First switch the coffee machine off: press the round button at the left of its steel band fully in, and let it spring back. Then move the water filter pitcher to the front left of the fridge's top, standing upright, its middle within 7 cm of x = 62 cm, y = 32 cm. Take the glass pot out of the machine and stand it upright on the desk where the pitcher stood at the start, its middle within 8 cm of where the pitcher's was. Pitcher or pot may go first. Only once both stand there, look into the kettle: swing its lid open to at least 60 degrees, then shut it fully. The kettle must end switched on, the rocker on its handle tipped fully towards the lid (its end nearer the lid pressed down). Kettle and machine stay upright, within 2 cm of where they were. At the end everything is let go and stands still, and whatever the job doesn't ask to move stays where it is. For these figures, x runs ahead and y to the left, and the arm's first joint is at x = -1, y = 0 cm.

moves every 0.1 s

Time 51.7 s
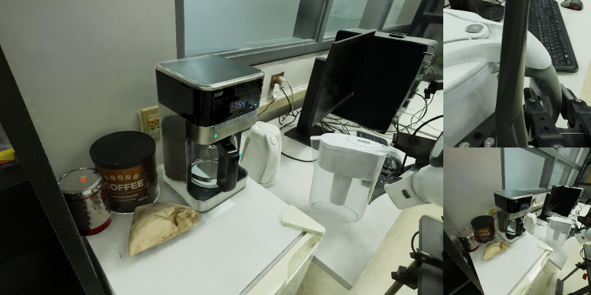C534 R641612395531551580593500463026e648467315

R501498502
hold
R500502501
R500502501
R499503501
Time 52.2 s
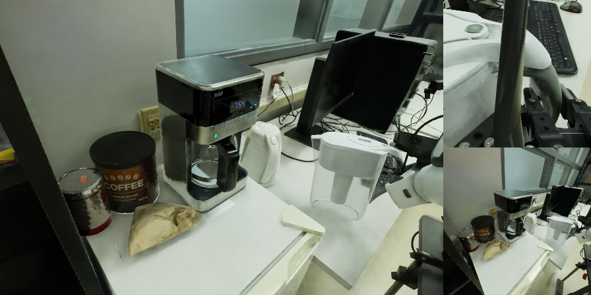C534 R641611396532550580593500463026e648467314

R499503501
R500503501
R500503501
R500503501
R500503501
R499502501
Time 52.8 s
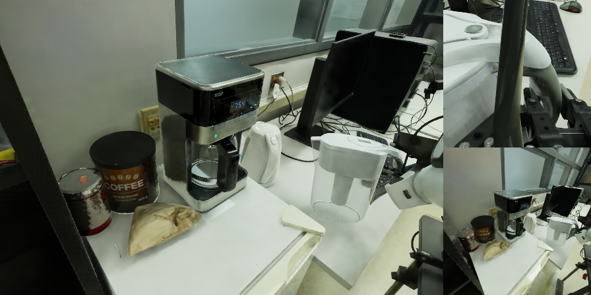C534 R641611395532550580593499464026e648467315

R499501502
R498500502
R498500502
hold
hold
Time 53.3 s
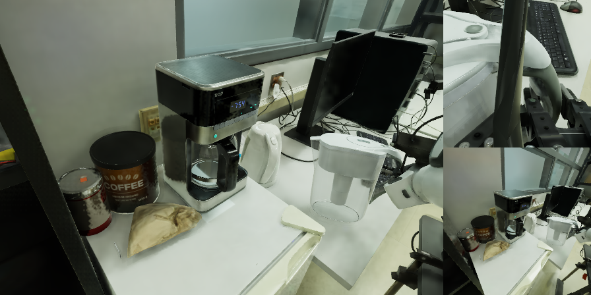C534 R641611396532550580593499464026e647467315

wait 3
R495491498500501501490
R491483497501503501490
R483467493502505501490
R476452490502507501490
R470439487503507500490
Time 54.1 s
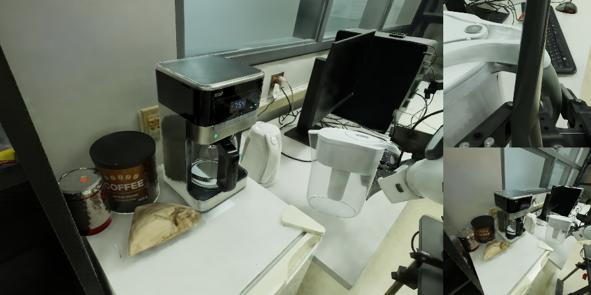C534 R636606395536550579591501458026e649466310

R467431484503506500490
R467429480503505500490
R468429477503504500490
R468432472503503500490
R468435469503502500490
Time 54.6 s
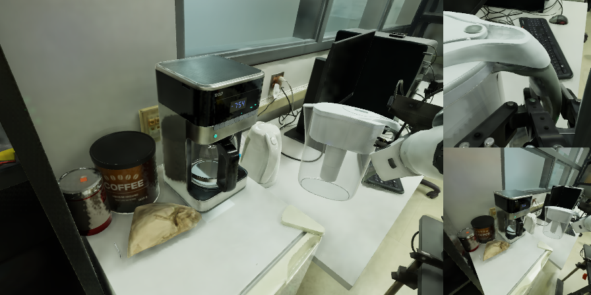C534 R623584388541547578587505451026e661463295

R466441464504499499490
R465446459504496499490
R468457457503493499490
R471466457503491499490
R477474461502490499490
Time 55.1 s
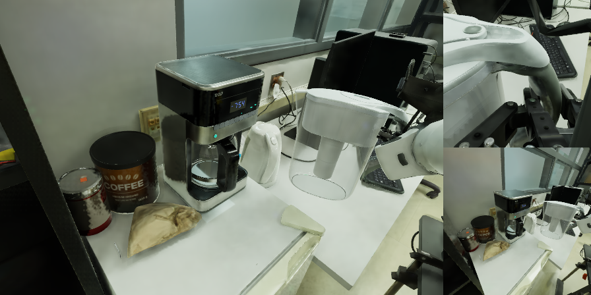C534 R609571373536545582589509456026e670463286

R479480462502490498490
R478483462502489498490
R477484464503489498490
R472486466503488498490
R469487467503488498490
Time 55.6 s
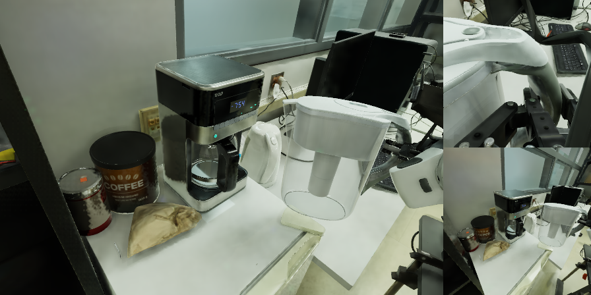C534 R599569360524543587595509469026e673464283

R469488470503489499490
R465490472503490499490e493499503
R460491474503490500490e485498506
R459493476503491500490
R454496478503491500490
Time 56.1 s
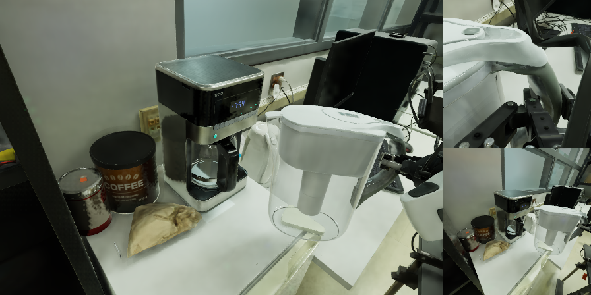C534 R588568349512541590598510483026e672463283

R451497480503491500490
R452497483504491500490
R449499484504491500490
R446500484504490500490
R449500486504491500490
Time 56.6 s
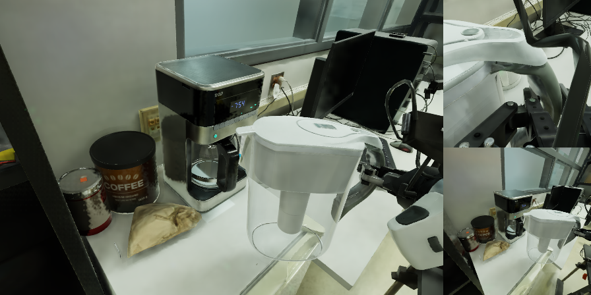C534 R573569343501540592599510495026e662463285

R447501486504490501490
R446502485503490501490
R449502486503491501490
R447503485503491501490
R445503485503490501490
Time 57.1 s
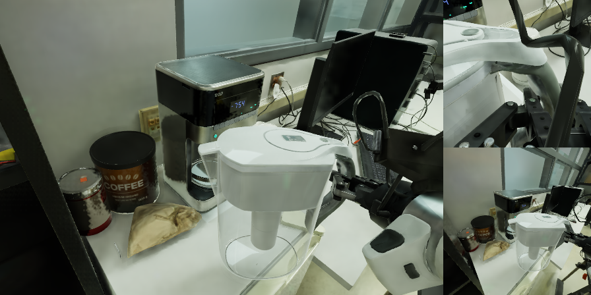C534 R557571338490538592599511507026e651464288

R448503486503491501490
R448504485503491501490
R447504484502491501490
R450504485502491501490
R455509486502493501490
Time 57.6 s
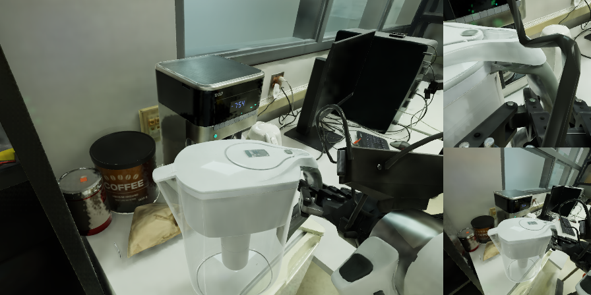C534 R543573334480536591598511517026e641466290

R461513488502494501490
R467515489502495501490
R472514491502496501490
R479510493
R483508494
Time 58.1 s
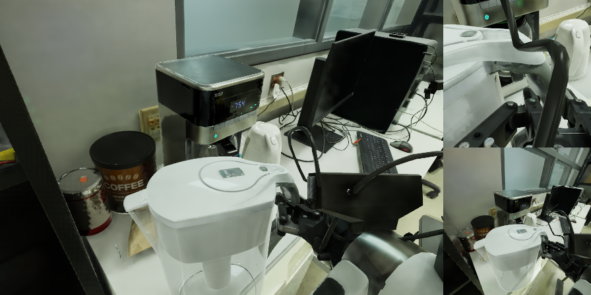C534 R533579330474535590597511523026e631469292

R487506495
R488506495
R489506495
R490507496
R490507496
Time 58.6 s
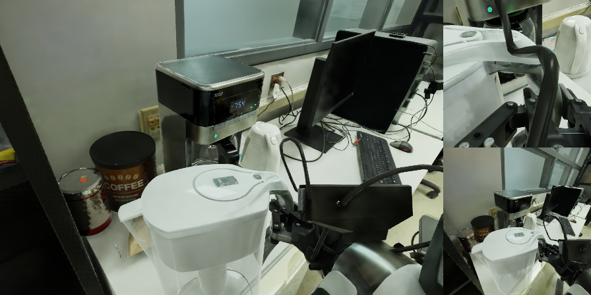C534 R531582329474535590597511523026e627471292

R491506496
R492503497
R492500497
R493498498
R493497498
